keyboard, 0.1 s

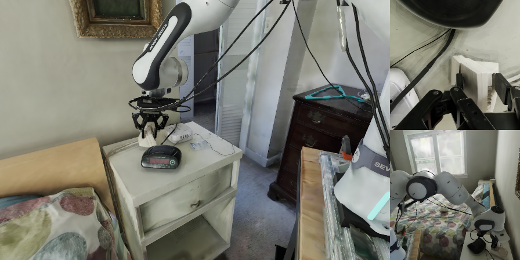R -184 386 734, -17 99 -4, -94 -17 -29, 46. Camera 633, 0 44 90, 100 0 0

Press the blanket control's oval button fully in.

> x1
